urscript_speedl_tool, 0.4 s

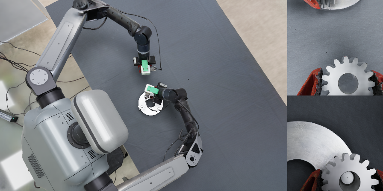R 56 1194 142, -47 87 17, 33 0 94, 42. L 11 1149 258, 4 86 -50, -100 -1 -9, 42. Camera 1231, 0 99 11, 100 0 0

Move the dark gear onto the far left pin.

speedl(in_tool([-0.017, -0.002, 0.028, 0.01, -0.01, 0.00]), a=5) # right
rq_move(44) # right
speedl(in_tool([0.000, 0.000, 0.000, 0.00, 0.00, 0.00]), a=5) # left
rq_move(255) # left
